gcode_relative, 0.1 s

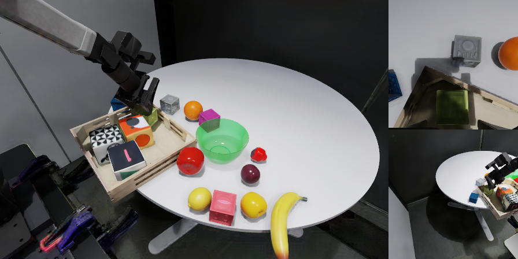R 420 94 81, 53 15 -84, 29 -96 1, 74. Camera 126 -430 484, 55 52 -65, 68 -73 0

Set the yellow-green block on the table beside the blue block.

G91 G1 X4.0 Y0.5 Z-4.6 A-0.1 B0.4 C-0.1 S73.9
